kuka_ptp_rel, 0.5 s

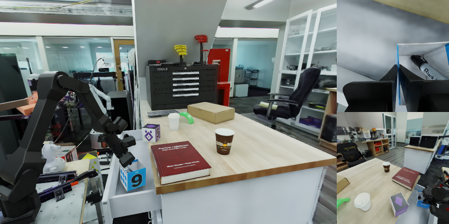R joints 45 121 55 -1 14 31, 314 256 -37, 43 10 -90, 20 -98 -1, 1. Camera 246 -472 414, 35 90 -27, 93 -37 -3

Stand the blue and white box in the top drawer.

PTP_REL {A1 -0.12, A2 3.21, A3 -0.76, A4 4.59, A5 0.31, A6 -0.13}
GRIP(0.7)
